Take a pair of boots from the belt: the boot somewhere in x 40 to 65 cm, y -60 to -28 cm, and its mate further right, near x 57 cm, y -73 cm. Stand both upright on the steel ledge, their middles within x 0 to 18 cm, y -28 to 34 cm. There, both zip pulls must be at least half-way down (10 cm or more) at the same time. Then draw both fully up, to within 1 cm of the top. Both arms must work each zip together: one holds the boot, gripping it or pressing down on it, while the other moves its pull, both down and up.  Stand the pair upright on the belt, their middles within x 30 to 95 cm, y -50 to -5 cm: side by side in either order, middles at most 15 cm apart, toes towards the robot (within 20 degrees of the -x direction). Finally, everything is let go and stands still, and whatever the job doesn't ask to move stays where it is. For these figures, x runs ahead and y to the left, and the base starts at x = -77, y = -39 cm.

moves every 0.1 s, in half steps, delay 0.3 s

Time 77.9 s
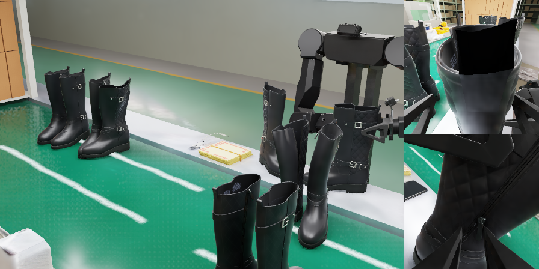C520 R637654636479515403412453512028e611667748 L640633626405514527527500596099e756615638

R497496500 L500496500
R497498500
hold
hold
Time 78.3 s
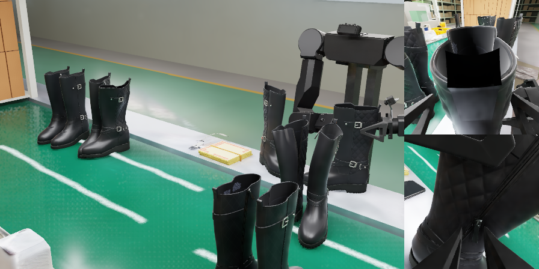C520 R636653636479514403413452512028e610667747 L640632627405514528528500596099e755615638

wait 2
R500498500500500500473 L500498500500500500460
R500498500500500500473 L500498500500500500460
R500498500500500500486 L500498500500500500460
R500498500500500500491 L500498500500500500460
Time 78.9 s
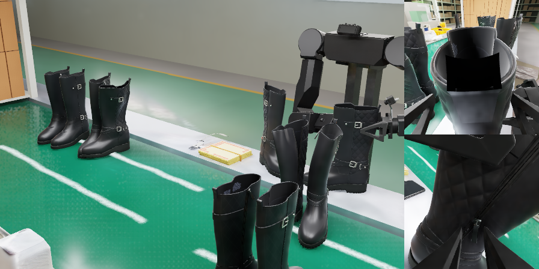C520 R636653636479514403413452512015e610667747 L640632627405514528528501596086e755615638

R500498500500500500491 L500498497500498500460
R500498500500500500491 L500498497500498500460
L500500497500498500460
hold
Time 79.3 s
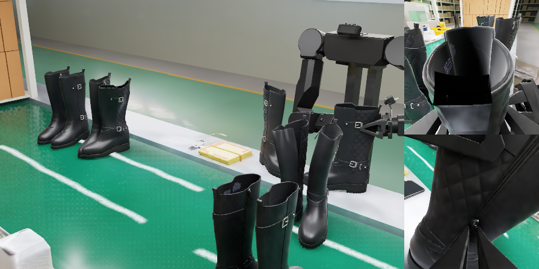C520 R636653636479514403413452512010e609667747 L640632628405514528528501596050e755615638

hold
L501508499
L501516499
R501482499 L501520499
R501466499 L501522499
R500450497e480484475 L501522499
